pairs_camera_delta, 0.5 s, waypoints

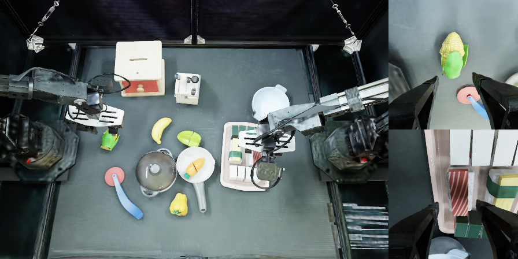R 199 65 892, 3 39 92, -99 -10 7, 48. L -269 8 880, -1 39 92, 99 10 -3, 46. Camera 900, 1 -40 -92

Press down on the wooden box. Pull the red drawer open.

R: position x=-6 y=-7 z=-19 rotation rx=+0.0 ry=-1.5 rz=+0.2 grip=-1 | L: position x=+0 y=+0 z=+0
